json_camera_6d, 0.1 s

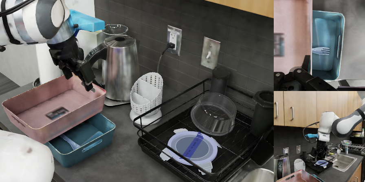R -160 -21 957, 19 71 68, 72 37 -58, 89. Camera 755, 0 -84 -54
{"arm": {"position": [-0.160, -0.021, 0.957], "rotation": [0.666, -0.603, 0.440, 0.722, 0.373, -0.583], "gripper": 0.089}}

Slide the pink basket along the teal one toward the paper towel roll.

{"arm": {"position": [-0.160, -0.020, 0.957], "rotation": [0.667, -0.604, 0.437, 0.721, 0.373, -0.584], "gripper": 0.089}}
